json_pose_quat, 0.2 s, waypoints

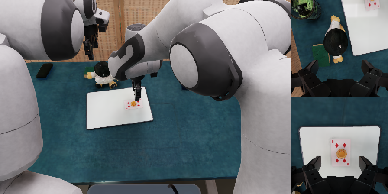R 529 48 88, 1 3 -100, -98 -18 -2, 74. L 656 244 212, 1 0 -100, -100 4 -1, 85. Camera -111 13 769, 67 -1 -74, 1 -100 2
{"right": {"position": [0.529, 0.048, 0.088], "rotation": [0.014, -0.769, 0.639, 0.004], "gripper": 0.074}, "left": {"position": [0.656, 0.244, 0.212], "rotation": [0.002, -0.694, 0.720, -0.003], "gripper": 0.085}}

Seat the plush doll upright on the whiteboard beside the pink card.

{"right": {"position": [0.509, 0.008, 0.118], "rotation": [0.001, -0.772, 0.635, 0.005], "gripper": 0.085}, "left": {"position": [0.658, 0.226, 0.192], "rotation": [0.000, -0.698, 0.716, -0.002]}}
